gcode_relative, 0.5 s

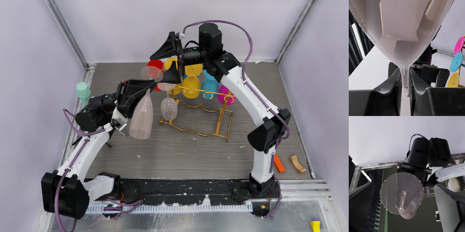R 296 89 458, -12 99 -4, -14 -6 -99, 86. L 215 101 471, -4 -94 33, -9 -32 -94, 8. Camera -170 25 965, 50 2 -87, -1 -100 -2

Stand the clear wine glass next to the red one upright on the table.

T1 G91 G1 X5.9 Y-29.0 Z-5.7 A-1.6 B-6.2 C-6.4 S87.0
T2 G91 G1 X49.5 Y24.3 Z-14.8 A-7.2 B14.7 C10.7 S0.3
